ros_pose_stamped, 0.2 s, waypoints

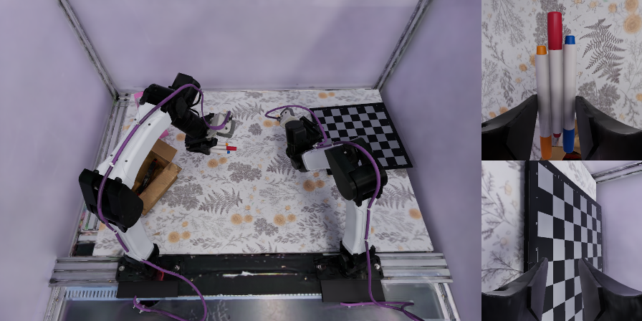R 476 -259 83, 85 -42 -31, 5 -53 85, 34. L 313 113 236, 2 -57 -82, -99 13 -11, 37. Camera -169 14 958, 51 1 -86, 0 -100 -1
right_pose: {position: {x: 0.4764, y: -0.2593, z: 0.0832}, orientation: {x: 0.767, y: 0.256, z: 0.418, w: 0.414}}
right_gripper: {position: 0.0342}
left_pose: {position: {x: 0.3125, y: 0.1134, z: 0.2363}, orientation: {x: 0.616, y: -0.729, z: 0.234, w: 0.186}}
left_gripper: {position: 0.0372}

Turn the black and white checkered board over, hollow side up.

right_gripper: {position: 0.0343}
left_pose: {position: {x: 0.2769, y: 0.1266, z: 0.2644}, orientation: {x: 0.619, y: -0.714, z: 0.265, w: 0.194}}
left_gripper: {position: 0.0343}
